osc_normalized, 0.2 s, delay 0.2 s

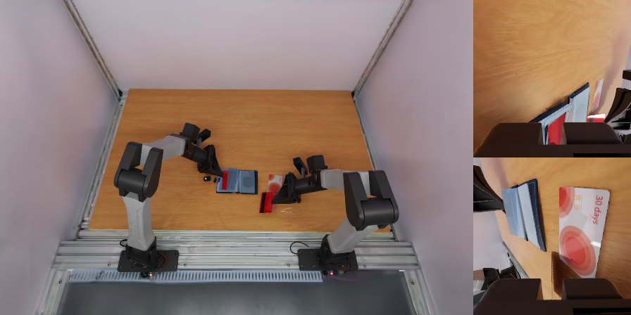R 198 -137 33, 3 85 -52, -12 -52 -85, 0. L 315 66 25, -4 -76 -65, -4 -65 76, 0. Camera -141 14 947, 50 -1 -86, -1 -100 1

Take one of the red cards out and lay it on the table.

[-0.054, -0.022, -0.038, -0.002, -0.002, -0.005, 1.00, 0.000, 0.000, 0.000, 0.001, -0.005, 0.000, 1.00]
